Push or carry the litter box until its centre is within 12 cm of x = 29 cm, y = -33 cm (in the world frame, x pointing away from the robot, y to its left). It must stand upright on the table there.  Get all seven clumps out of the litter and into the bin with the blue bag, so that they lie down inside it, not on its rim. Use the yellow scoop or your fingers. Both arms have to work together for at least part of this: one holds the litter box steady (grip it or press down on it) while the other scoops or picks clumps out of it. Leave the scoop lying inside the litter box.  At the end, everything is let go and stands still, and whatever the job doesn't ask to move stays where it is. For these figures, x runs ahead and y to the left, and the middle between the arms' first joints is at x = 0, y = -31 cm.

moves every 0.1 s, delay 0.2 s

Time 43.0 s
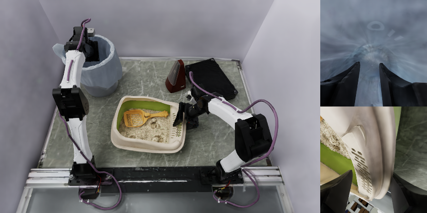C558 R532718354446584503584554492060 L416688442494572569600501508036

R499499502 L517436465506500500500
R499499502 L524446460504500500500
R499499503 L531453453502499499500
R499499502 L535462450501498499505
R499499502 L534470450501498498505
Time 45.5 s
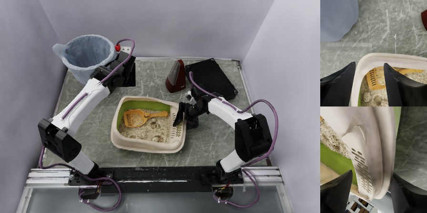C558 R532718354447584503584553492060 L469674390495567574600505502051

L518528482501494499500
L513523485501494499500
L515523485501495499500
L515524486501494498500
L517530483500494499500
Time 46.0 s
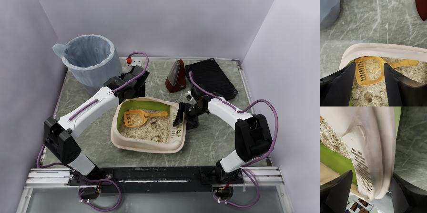C558 R532718354447584503584553492060 L478682384496567574600504502051

L512527486500494500500
L515529486500495500500
L514534487500494501500
L516542485499494502500
L511537487498494502500
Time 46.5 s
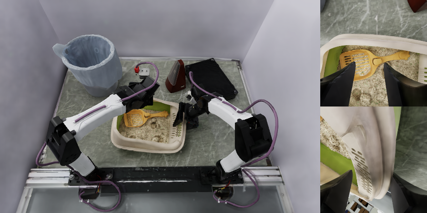C558 R532718354447584503584553492060 L487689378497566575600501503051

L513537486499495502500
L512536487500494501500
L512540486500494501500
L508537489499494502500
L505535491499495502500
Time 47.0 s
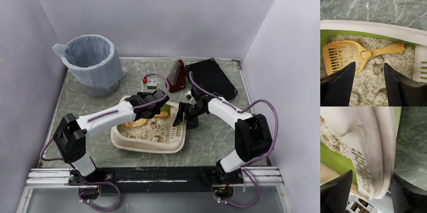C558 R532718354447584503584553492060 L495701372496568573600501504051

L500530494500495502500
L497530496501495503500
L496529496501495503500
L496526496501496503500
L495522496500496503500
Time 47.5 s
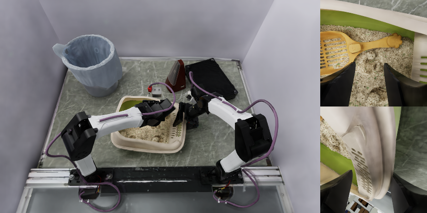C558 R532718354447585503584553492060 L499710369496568573600501505051

L494519497500496503500
L493519498500496504500
L492520497500496504500
L491521496500497505500
L490519496500497505500
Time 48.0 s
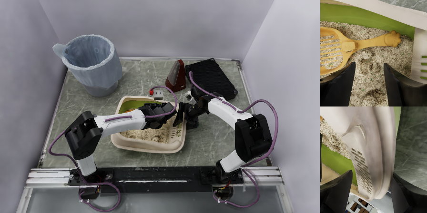C558 R532718354447585503584553492060 L502713368497568573600499505051

L490516497500497505500
L489513498500496504500
L488512498500496504500
L488512498500497505500
L488512498500497505500
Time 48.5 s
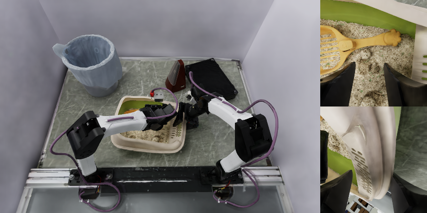C558 R532718355447585503584553492060 L502715368497568573600499505051

L489511498500497505500
L492507499500498503500
L495503499
L497500499
hold
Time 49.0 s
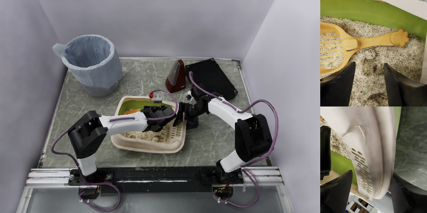C558 R532718355447585503584553492060 L499718367492568573600503508051

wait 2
L501512499
L502526498
L502531498
L504531500
L506519504
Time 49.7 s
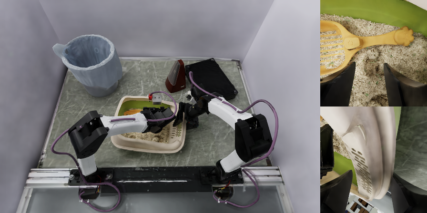C558 R532718355447585503584553492060 L498724366490568572600506508051

L508510508502500496500
L508505511502500496500
L506505512
L504505513
L502505514
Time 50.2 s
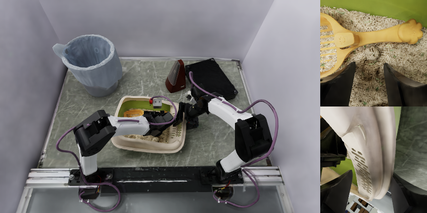C558 R532718355447585503584553492060 L499729367491568573600504508051

L501505512
L502504509
L503504506499502499493
L503504505499502500493
L502504504499501500494
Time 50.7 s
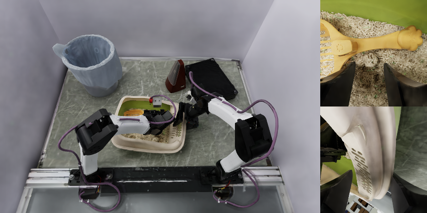C558 R532718355447585503584553492060 L499730369491567574600504508049

L502504504
L502504504
L501504503
L501503502498501500482
L501503501498501500482
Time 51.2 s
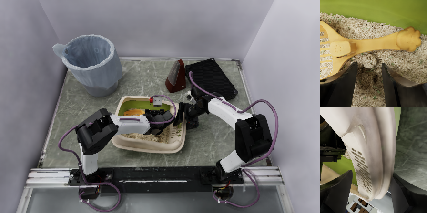C558 R532718355447585503584553492060 L499730370492567574600503508044

L500502499498501500461
L498500498498501501473
L498490492498501501482
L498480487498500501482
L499462485498500501482
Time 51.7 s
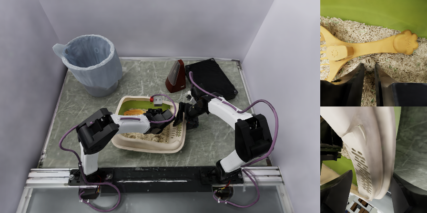C558 R532718355447585503584553492060 L500730371493567574600502508019

L501444484
L504446487501500497490
L506455491502500495490
L503473491502500496490
L502484493501500497490
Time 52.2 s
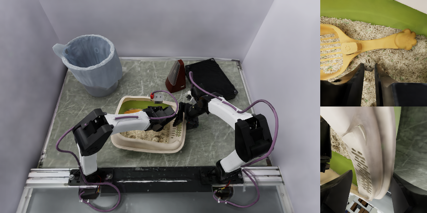C558 R532718355447585503584553492060 L499720369490569572600506507019

L504485494502500496490
L506484495502500495490
L505484497503500495490
L505486498503500496490
L504491500502500497490
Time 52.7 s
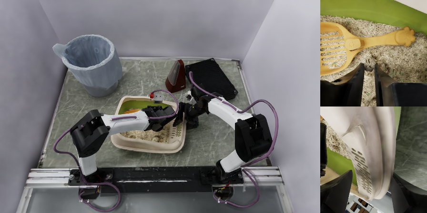C558 R532718355447585503584553492060 L498718367490569572599507507019

L502497501
L500500502
hold
hold
hold
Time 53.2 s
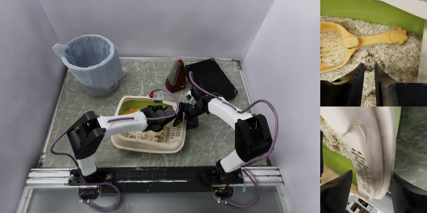C558 R532718355447585503584553492060 L500715366493568573600503507019

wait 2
L500502501
L500502501
L500502500
L499502500
L499503500
L496491502
L493480504
L480462512
L468447519501500500490
L454438525
L451435527502501499490
L452441526501503500490
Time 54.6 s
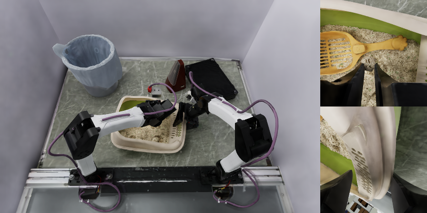C558 R532718355447585503584553492060 L494703372491567574599503510018

L453449524500505502490
L454453525499506503490
L455453526499507502490
L457450527499507501490
L458449528500508500490
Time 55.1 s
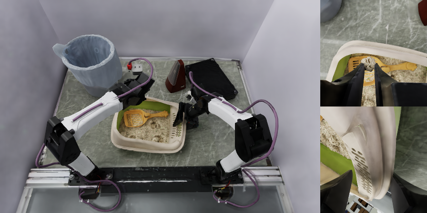C558 R532718355447585503584553492060 L475682386488564576599503513018

L458451529500508500490
L459457531500508501490
L465472529498508501490
L472483527497509502490
L477489524496509501490
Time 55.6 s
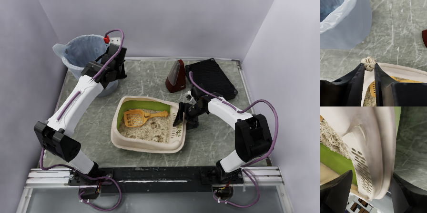C558 R532718355447585503584553492060 L455660400488559580599501514018

L486492517497509500490
L484492519498508499490
L481494522498507499490
L476492529499506499490
L481495524499505498490
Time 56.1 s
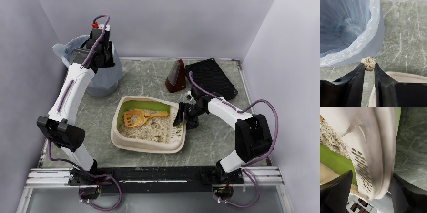C558 R532718355447585503584553492060 L445655408490562578599503510018

L482503523498506498490
L482507523498506498490
L477508529499506498490
L481507525499505498490
L483514524498505498490
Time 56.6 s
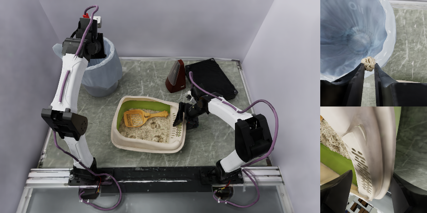C558 R532718355447585503584553492060 L435655419490563577599503510018

L485517524498506498490
L482521527498506498490
L484517523499505498490
L485522523499504498490
L489524523499505497490
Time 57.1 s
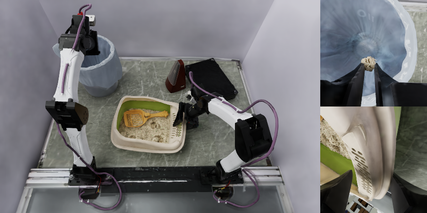C558 R532718355447585503584553492060 L425663428490566574599504510018

L488526527500505497490
L490521525501504497490
L490524525501503497490
L492524524502503497490
L493525526503503498490
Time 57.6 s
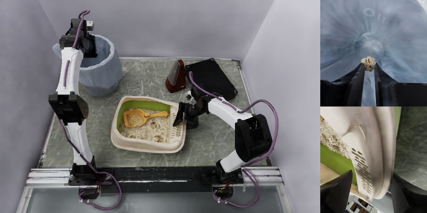C558 R532718355447585503584553492060 L420676433491572568599504510018

L493522523503503498490
L494527520501503498490
L497529516500503497490
L498528514500503497490
L499525513500503497490
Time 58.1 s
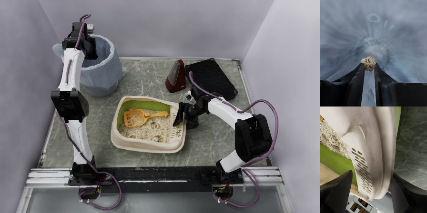C558 R532718355447585503584553492060 L418684439490573568599504510018

L499521512500503497490
L499518511501503497490
L498516510501503497490
L498514510501502497490
L498514509501502497490
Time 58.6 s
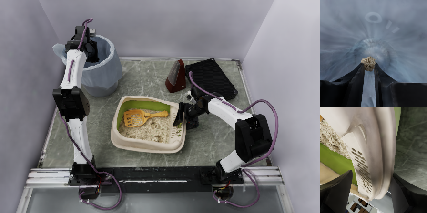C558 R532718355447585503584553492060 L417690440491574566599504510018

L499516509501502497490
L499511509501503497490
L499508507502503497490
L499507507502503497490
L499504506502502497490
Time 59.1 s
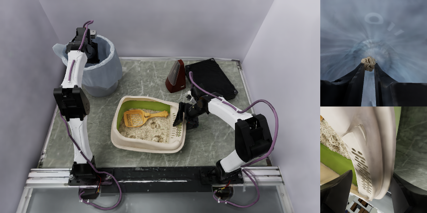C558 R532718355447585503584553492060 L417694441491575565599504510018

L500504506502502497490
L500504505502502497490
L500504505502502498490
L500505503
L501502502
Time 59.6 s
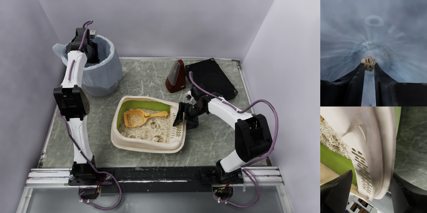C558 R532718355447585503584553492060 L417694443493574566600502509018

L502499501
L501498500
L501498500
hold
L500499499
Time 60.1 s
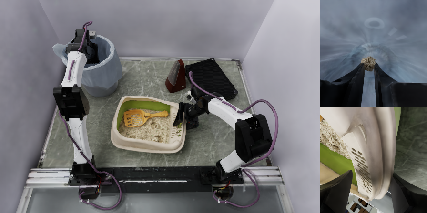C558 R532718355447585503584553492060 L417695443494574567600501508018

L500499499
hold
L500498499
L500499499
L500499499499500500519
L501499499499500500519
L501498499500500500517
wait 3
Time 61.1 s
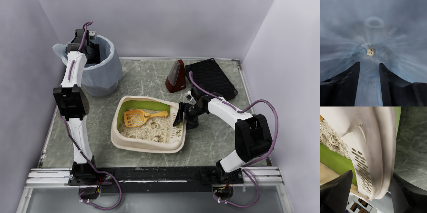C558 R532718355447585503584553492060 L417695443494574567600501508035

hold
L501485495
L501472490502499500500
L503452481504499500500
L504437472506498500500
L508422461507497501500
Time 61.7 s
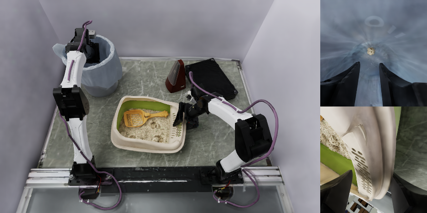C558 R532718355447585503584553492060 L417693442494575566600501508035

L507429469508497501500
L508428465508496501500
L513440458505495500500
L517448448501494500500
L520458445499493500507
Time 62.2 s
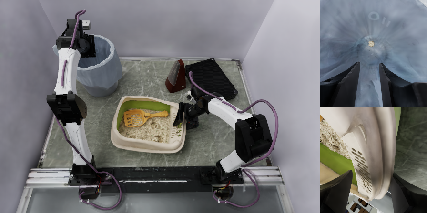C558 R532718355447585503584553492060 L419670432492569572600502509035

L521466445499493499507
L519476448497492499505
L511491461496493499500
L511500465494492500507
L514509463492491500507
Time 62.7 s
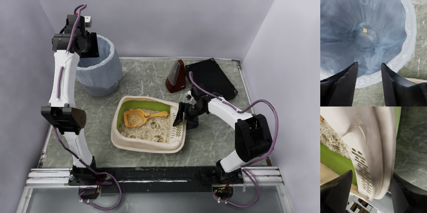C558 R532718355447585503584553492060 L429655414491568573599501511042

L518510457491490500505
L514504464494491500500
L515503464495491499507
L513508464493489499507
L515516459490488499505
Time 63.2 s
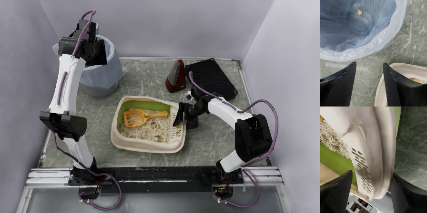C558 R532718355447585503584553492060 L438657403489574567599501515050

L511514467492489500500
L514517466491489499500
L514518466491488499500
L516521462489487499500
L510517469491489500500
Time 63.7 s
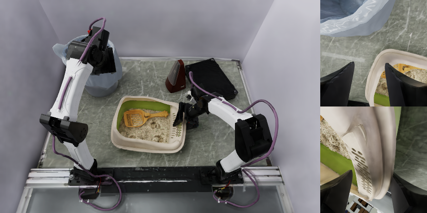C558 R532718355447585503584553492060 L446661394487580559598501521055

L512518468491489499500
L512521468490487499500
L514525464488486499500
L510519470491488500500
L512521470490488499500
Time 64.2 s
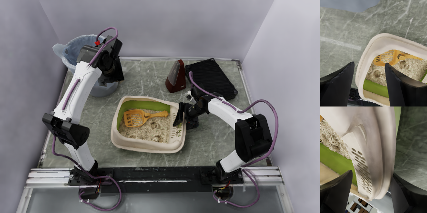C558 R532718355447585503584553492060 L455669383485587546595500530055

L512524470490488499500
L515528467488487498500
L512523471490489499500
L516522470490489497500
L517523469489489496500
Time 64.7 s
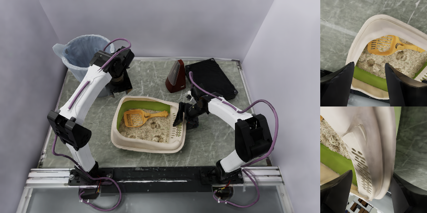C558 R532718355447585503584553492060 L463678374484592534592502539055

L521529465486488495500
L515523471488490496500
L516523471488489496500
L519525470488489495500
L523531466486488495500
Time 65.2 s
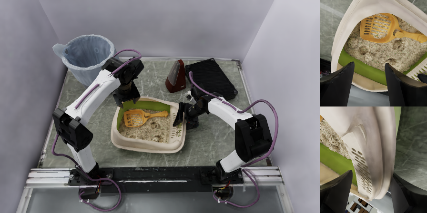C558 R532718355447585503584553492060 L471685366487596523589501546055

L518525473489490496500
L521524475489489495500
L522525475489488494500
L525531471487487493500
L519527475489490495500
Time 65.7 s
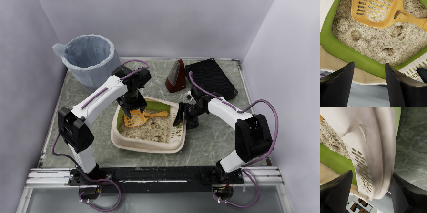C558 R532718355447585503584553492060 L480693357492599510584501555055

L520527476489490494500
L522528476490489494500
L523533474489489494500
L519527477490490495500
L515525483492492495500
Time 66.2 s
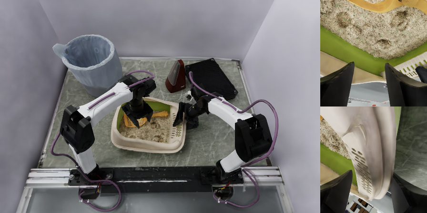C558 R532718355447585503584553492060 L487703350499600500579501562055

L511524487493493497500
L507526487494494498500
L504524488494495499500
L502522489495496500500
L501519490495496501500
